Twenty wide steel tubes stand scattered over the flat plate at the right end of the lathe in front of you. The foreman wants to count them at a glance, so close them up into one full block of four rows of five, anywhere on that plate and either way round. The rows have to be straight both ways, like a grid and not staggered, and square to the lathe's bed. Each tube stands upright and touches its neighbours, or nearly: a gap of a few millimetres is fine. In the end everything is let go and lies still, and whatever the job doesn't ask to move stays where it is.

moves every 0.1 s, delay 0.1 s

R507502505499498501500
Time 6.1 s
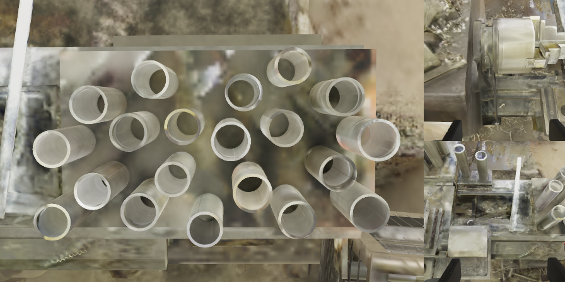C594 R392644166500587549600498504088 L220645162499588548600500502087

R515505511498496502500
R532509523495493501470
R542513531494491500470
R550515537493490499470
R550516536493490499485
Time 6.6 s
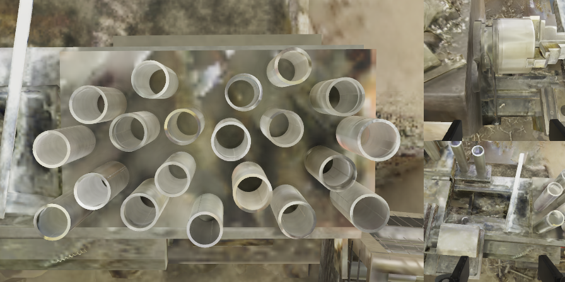C594 R404648175495590543599500513066 L220645162499588548600500502087

R551516536492490499500
R550518536492490499500
R550519536493490499500
R550521536493490498500
R550522536493490498500
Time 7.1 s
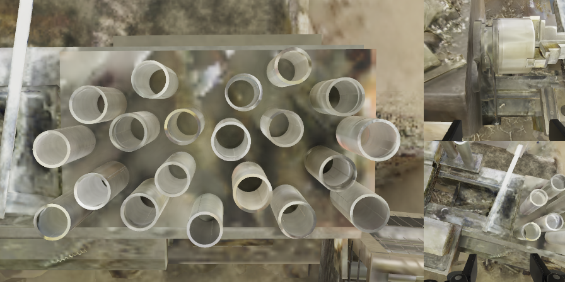C594 R426656192491595531596500529058 L220645162499588548600500502087

R550523536493490497500
R551524536493490497500
R551525536493490497500
R551526536493490497500
R551527536493490497500
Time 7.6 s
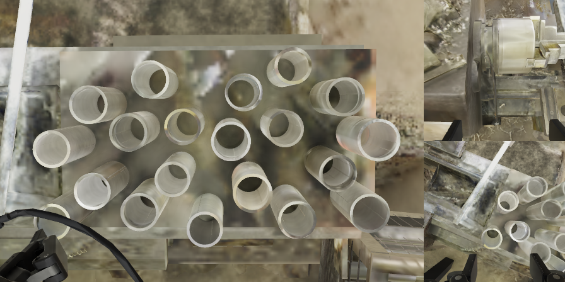C594 R449667209491598518590500544058 L220645162499588548600500502087

R551529536493490496500
R551530536493490496500
R550531535493490496500
R551531535493490496500
R546530533494491496500
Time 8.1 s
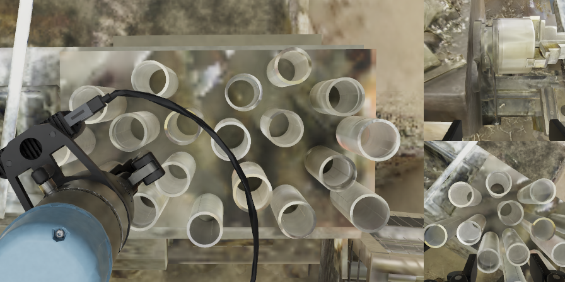C594 R472680227495600507582500558058 L220645162499588548600500502087

R542528530495492496500
R530520521497494498500
R521514514498496498500
R509506505
R504503502
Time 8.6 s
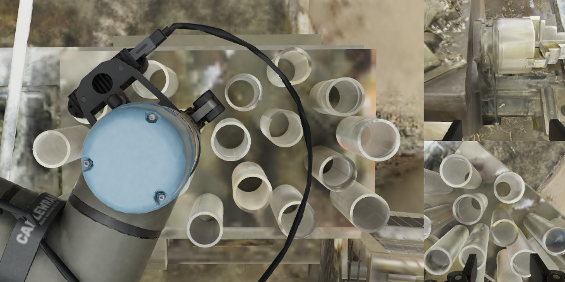C594 R487689238500600501575500566058 L220645162499588548600500502087

hold
hold
R501511501
R501521501499500501500
R501539502
R501549502
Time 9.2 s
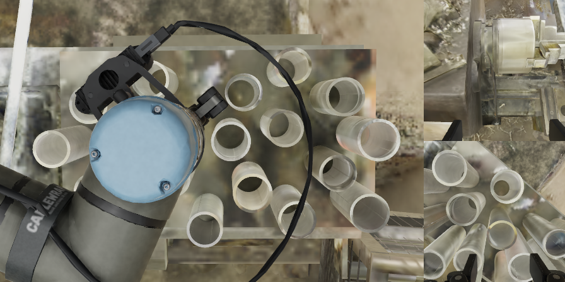C594 R487695238500600500575500566058 L220645162499588548600500502087

R501543502
R501529501
R501513501
R501507500
hold
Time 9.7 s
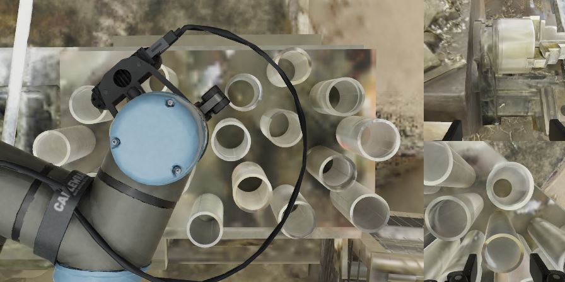C594 R488708239499600500575501566058 L220645162499588548600500502087

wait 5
R499511500
R499522500
R499527499
R499525500
R499513500500499499476
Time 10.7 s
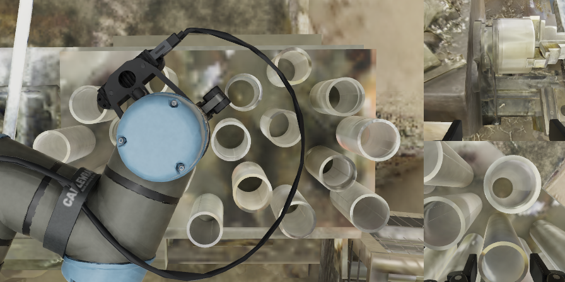C594 R488716239499600500575501566058 L220645162499588548600500502087

R499503500500499499476
R500486500500500500476
R500475500500500500484
R495471499501494500484
R489475495500488499484
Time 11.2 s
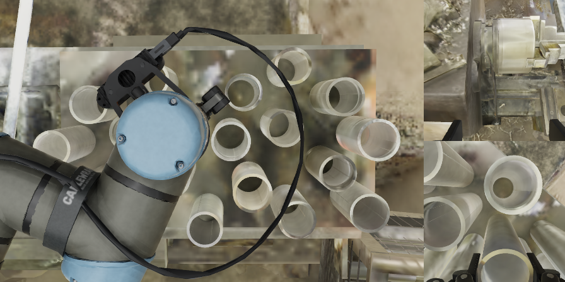C594 R488715239499600499575501566050 L220645162499588548600500502087

R486483495501486500490
R488491496500488500490
R493497498501493500490
R497496500500497499490
R500496500
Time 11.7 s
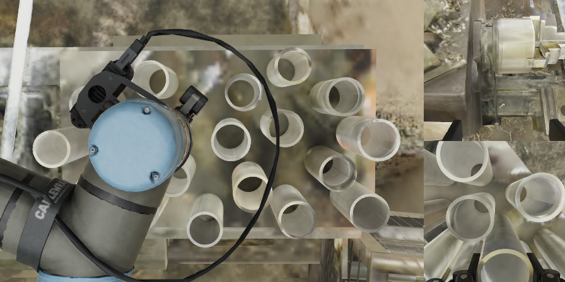C594 R483710237499600499562501578050 L220645162499588548600500502087

R500496500
R499498500
R500498500
R500497501
R500497500
R500498500
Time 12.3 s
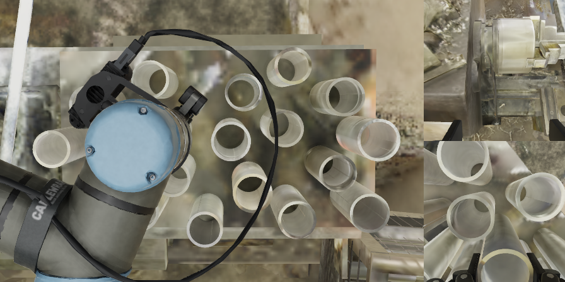C594 R483709237500600499562501578050 L220645162499588548600500502087

hold
hold
hold
R499515500
R498529500
R498530500
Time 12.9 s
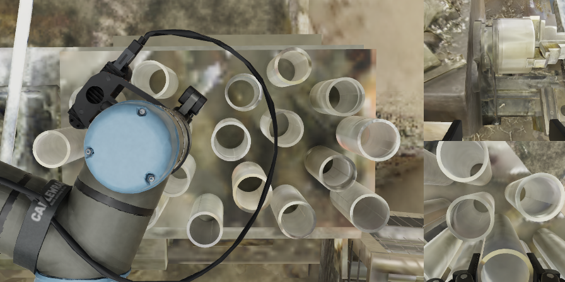C594 R483710237500600500562500578050 L220645162499588548600500502087

R499521500
R500511500
R500509499
R500505500500500501514
R500503500500500501510
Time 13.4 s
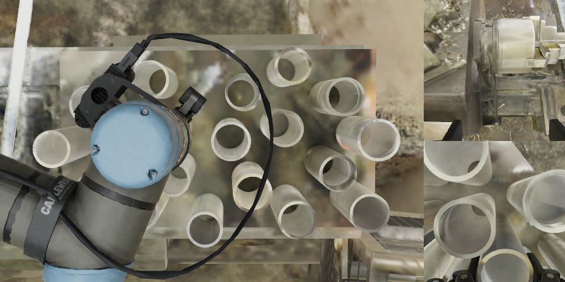C594 R483718237500600500562500578050 L220645162499588548600500502087

R500486500500500500510
R500470499500500500505
R500466499
R500474500
R497487510500508500500
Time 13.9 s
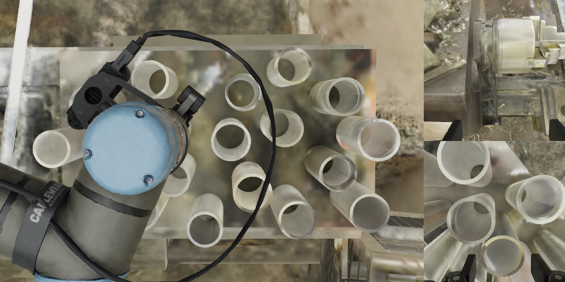C594 R482710237500600500562500578060 L220645162499588548600500502087

R493493521500516500500
R487502538499530500500
R483508548499538501500
R485510542499533501500
R490511528500523501500
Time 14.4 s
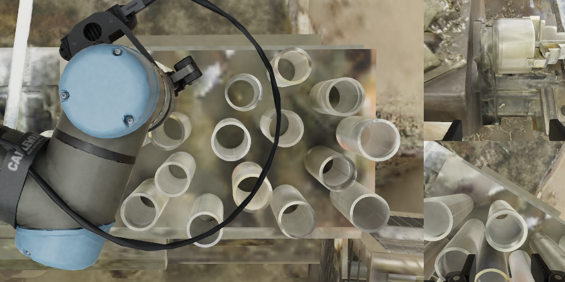C594 R478706251500600500587500550060 L220645162499588548600500502087

R496508511499509500500
R498506504499504500500
R499504499
R499504499
R500504499
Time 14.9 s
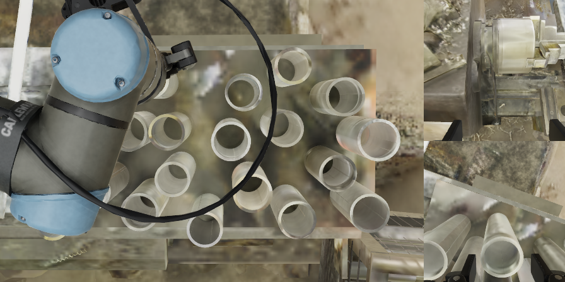C594 R476708256500600500593500537060 L220645162499588548600500502087

R500503500
R500502500
hold
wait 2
R500509500
R500516500
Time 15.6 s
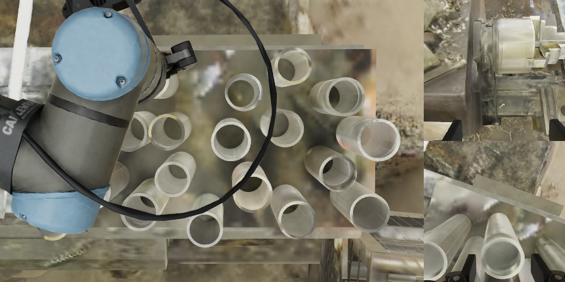C594 R476709256500600499593500537060 L220645162499588548600500502087

R500521500
R500521500
R500516500
R501510501
R500503500501500500476
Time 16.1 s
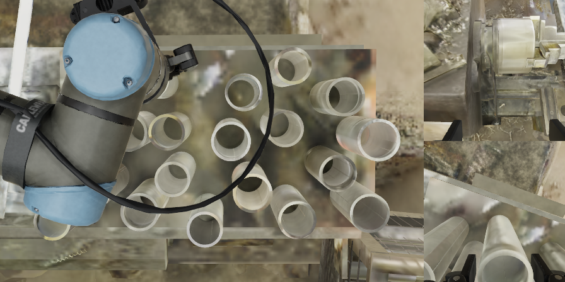C594 R476717255500600499593500537060 L220645162499588548600500502087

R500500500501500500476
R500488500500500500477
R501475501500500500485
R508472496501506500485
R514478490501512500485
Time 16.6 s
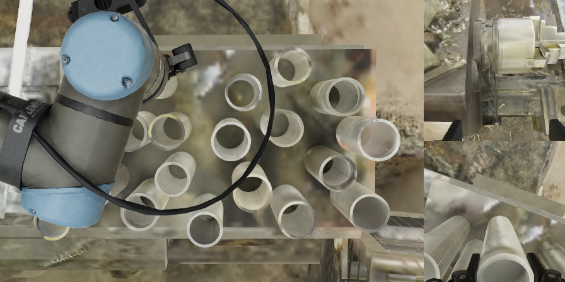C594 R476714255500600499593501536052 L220645162499588548600500502087

R517485488501514500490
R514490490501512500490
R508494495501507500490
R504495498501503499490
R501495501
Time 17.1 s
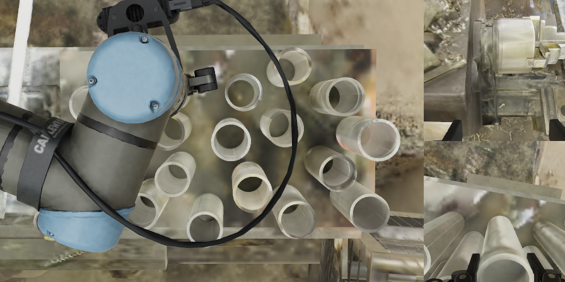C594 R481710251499600499598501520052 L220645162499588548600500502087

R500496501
R500495501
R500495501
R501496501
hold
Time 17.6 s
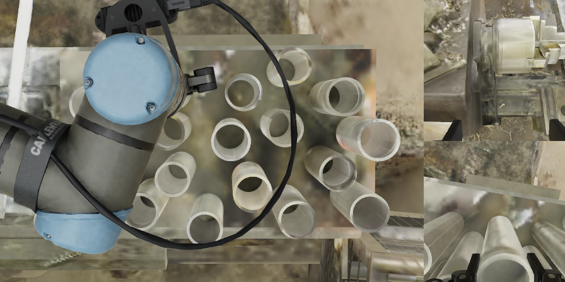C594 R481709251500600500598500520052 L220645162499588548600500502087

hold
hold
hold
R500518498
R500535497
R500534496
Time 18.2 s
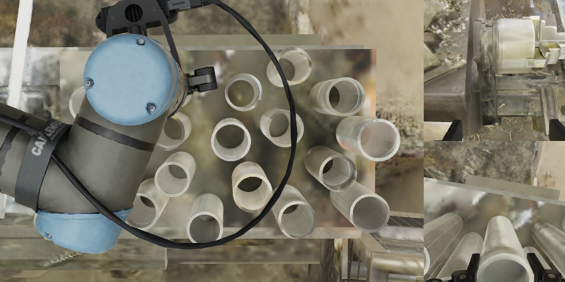C594 R481713251500600500598500521052 L220645162499588548600500502087

R501519498
R501508499
R501508499
R500507498499501501514
R500507498498501501509
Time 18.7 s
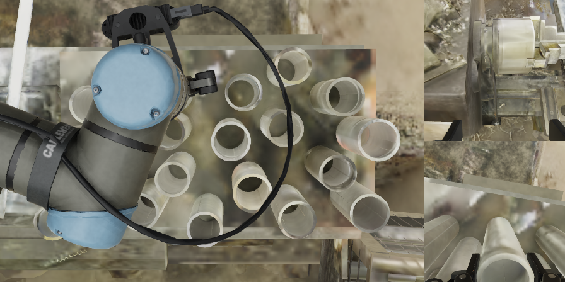C594 R482719251500600501598499521052 L220645162499588548600500502087

R500488498498500501509
R500468499
R500463499
R500472499
R491487499
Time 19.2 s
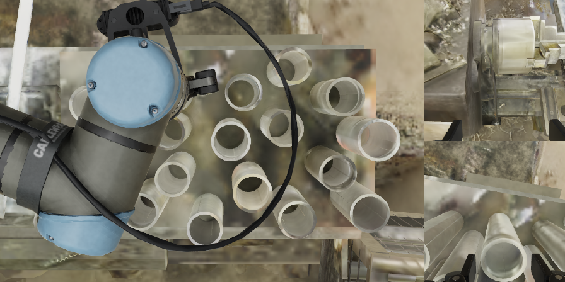C594 R482710250500600500598500521061 L220645162499588548600500502087

R483493499
R463499497
R450499496
R445503495
R451506496
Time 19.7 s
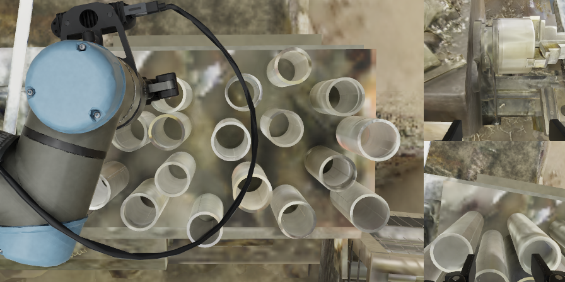C594 R470707249500600500598500521061 L220645162499588548600500502087

R465507497
R475505498
R489503499
R495502499
hold
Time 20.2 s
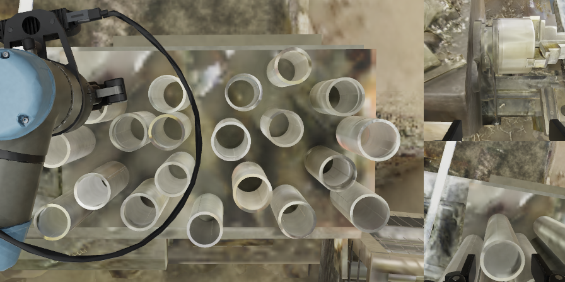C594 R455709247500600500598500521061 L220645162499588548600500502087

hold
R500512500
R500523500
R500529500
R500528500
R500516500500501500477
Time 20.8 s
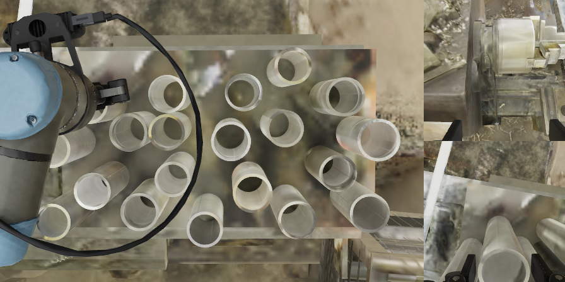C594 R455715247500600500598500521061 L220645162499588548600500502087

R500505499500501500477
R500489499500500500477
R500478499500500500485
R507473505500490500485
R514477509500481500485
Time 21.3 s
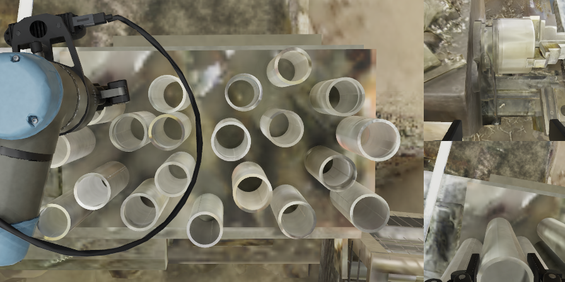C594 R455714247500600500598500521053 L220645162499588548600500502087

R525488514500465500490
R531498514500456500490
R528502508500462500490
R520502499500474500490
R509501495500489500490
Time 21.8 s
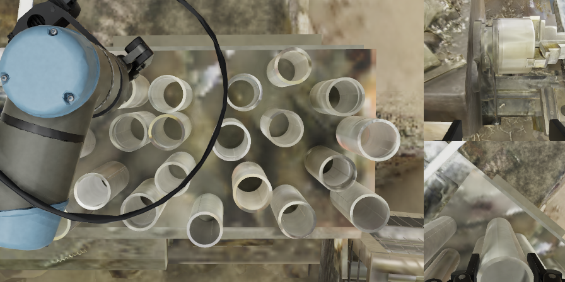C594 R465709253500600500575500566053 L220645162499588548600500502087

R504501498500495500490
hold
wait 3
R500512499
R500525498
R500527498
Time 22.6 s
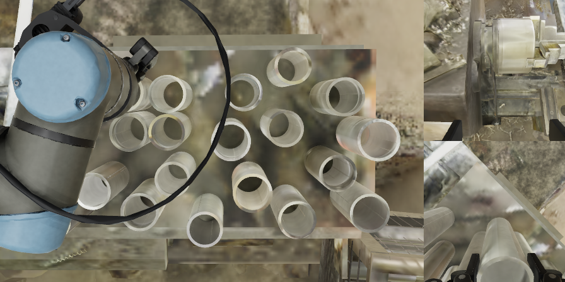C594 R467712251499600500569500573053 L220645162499588548600500502087

R501518499
R501511500
R501509499
R500505500500500500514
R500503499500500500508
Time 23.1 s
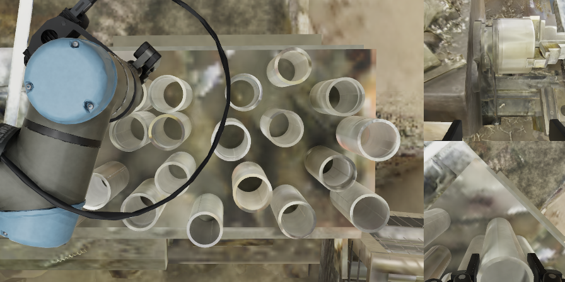C594 R467718251500600500569500573053 L220645162499588548600500502087

R500484500500500500508
R500466499
R510468499501503501500
R519484499502506502500
R540495498504512504500
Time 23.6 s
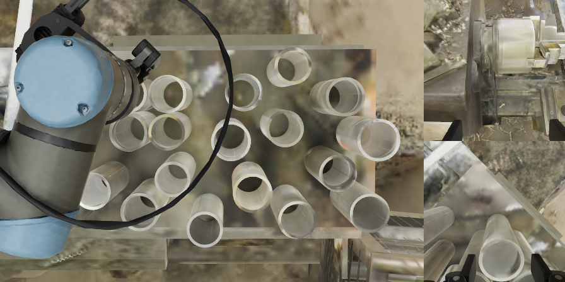C594 R468709251499600501569500572060 L220645162499588548600500502087

R553495497505516505500
R564498496507520506500
R563502496507520505500
R558506497507518505500
R552507498506516504500
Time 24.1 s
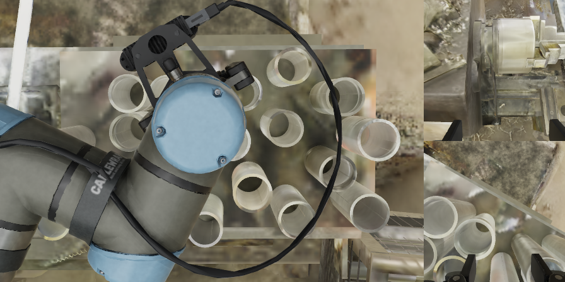C594 R491706250493599511585500552060 L220645162499588548600500502087

R537508498505511503500
R525507498503508501500
R511505499501503501500
R505505500
R500504500
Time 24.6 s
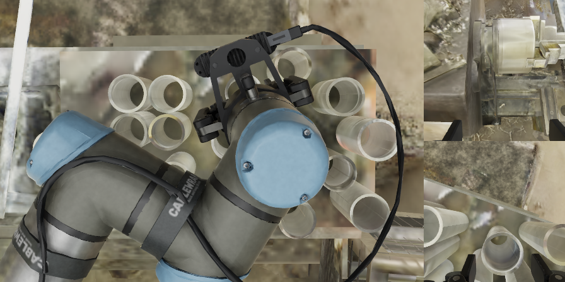C594 R508708250492598520593500537060 L220645162499588548600500502087

R500504499
R500504499
R500503500
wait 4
R500509499
R500516499
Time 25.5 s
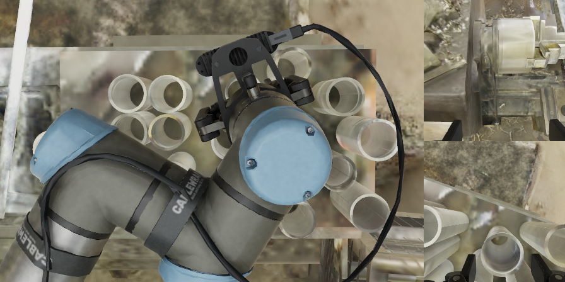C594 R508709250492598519593501537060 L220645162499588548600500502087

R500521499
R500517500
R500514500
R500509501
R500501501501500499475
